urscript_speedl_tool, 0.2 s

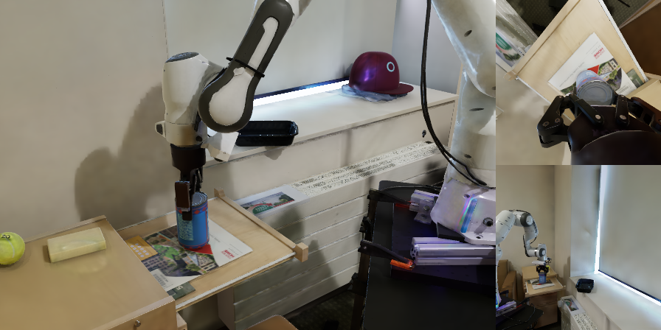R -132 501 899, 0 100 0, -14 0 -99, 75. Camera 514, 0 40 92, 100 1 0

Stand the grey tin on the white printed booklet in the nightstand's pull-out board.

speedl(in_tool([0.000, -0.002, -0.001, 0.00, 0.00, 0.00]), a=5)
rq_move(157)
